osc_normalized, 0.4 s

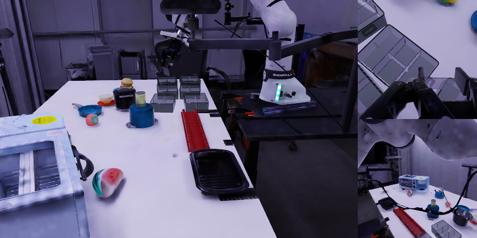R 499 -416 152, 47 34 -82, 66 -75 7, 48. Camera 500 1313 534, -4 -92 -38, -100 5 0

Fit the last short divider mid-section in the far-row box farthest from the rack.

[-0.068, -0.422, -0.035, 0.095, -0.217, -0.530, 0.20]
